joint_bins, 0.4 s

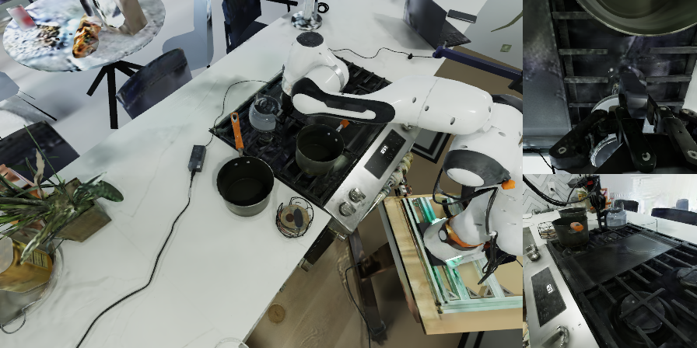R joints -8 29 -34 -80 17 114 -1, 605 -412 141, 12 -10 -99, 68 74 0, 26. Camera 724 268 893, -2 -51 -86, -100 5 0

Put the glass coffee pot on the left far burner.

128 129 129 125 129 132 127 0
